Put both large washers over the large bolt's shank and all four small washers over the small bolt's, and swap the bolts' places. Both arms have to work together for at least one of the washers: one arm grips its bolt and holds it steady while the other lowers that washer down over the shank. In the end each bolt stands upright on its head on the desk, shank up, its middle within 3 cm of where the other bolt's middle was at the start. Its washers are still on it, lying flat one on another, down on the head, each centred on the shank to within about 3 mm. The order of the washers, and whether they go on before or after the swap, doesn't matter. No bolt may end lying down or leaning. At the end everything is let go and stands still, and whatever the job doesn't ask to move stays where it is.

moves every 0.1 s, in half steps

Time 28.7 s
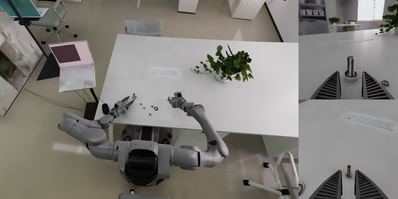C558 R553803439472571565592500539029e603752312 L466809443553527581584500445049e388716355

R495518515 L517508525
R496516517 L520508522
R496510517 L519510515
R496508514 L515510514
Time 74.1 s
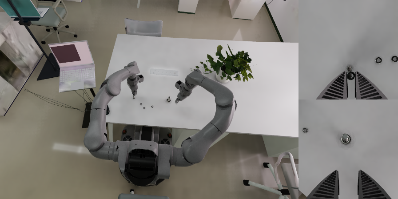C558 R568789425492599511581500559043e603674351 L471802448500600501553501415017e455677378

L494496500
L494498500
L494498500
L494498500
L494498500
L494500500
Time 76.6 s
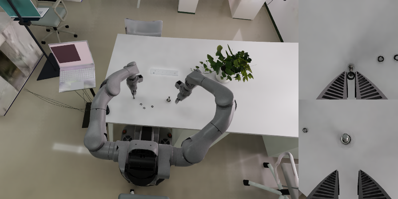C558 R568789425492599511581500559043e603674351 L470803449499600501554501416017e455677379

L501508499
L502508496
L502506496
hold
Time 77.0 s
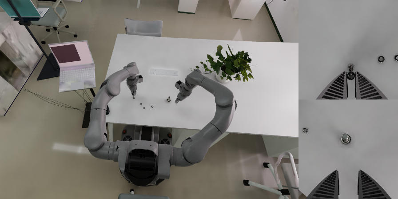C558 R568789425492599511581500559043e603674351 L470804448499600501554501416017e455678379

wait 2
L501508499
L501516499
L500520500
L501518501
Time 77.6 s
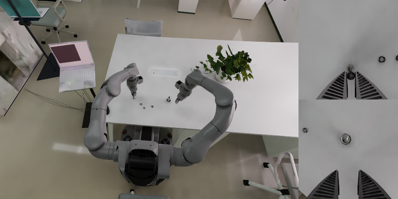C558 R568789425492599511581500559043e603674351 L470807448499600500554501416017e455680379

L501518501
L501518501
L500518503
L500518503
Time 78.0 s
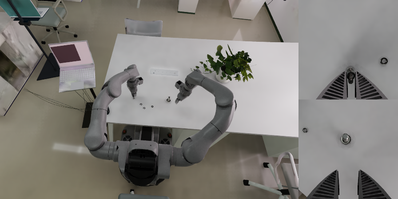C558 R568789425492599511581500559043e603674351 L470810448499600500554501416017e456682379

L499520501
L499520501
L499518501
L499518501
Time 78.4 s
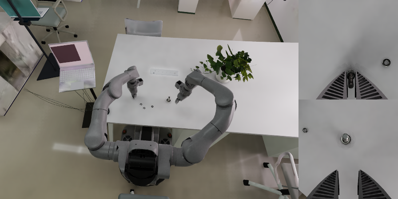C558 R568789425492599511581500559043e603674351 L470814448500600500554501416017e457685379

L500512503500500500514
L500504503500500500510
L499500501500500500505
hold
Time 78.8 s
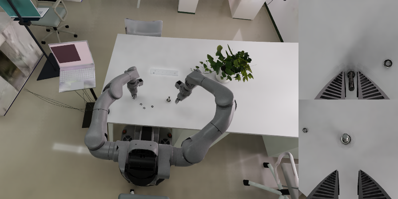C558 R568789425492599511581500559043e603674351 L470815448500600500554501416026e457686379

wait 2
L500486500
L500472500
L499460501
L499458501
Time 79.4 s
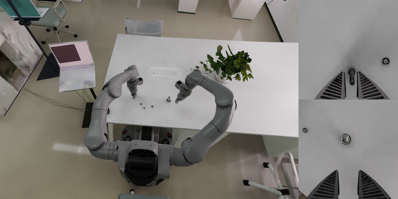C558 R568789425492599511581500559043e603674351 L470810448499600501553501415026e456683379

L501458499
L501458499
L503458497
L504460496
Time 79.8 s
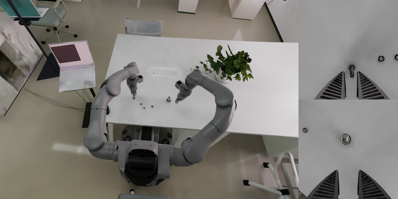C558 R568789425492599511581500559043e603674351 L470803449499600501553501415026e455677378

L509464489500496500500
L516468485499494499500
L529478472499484499500
L542486460500476500500
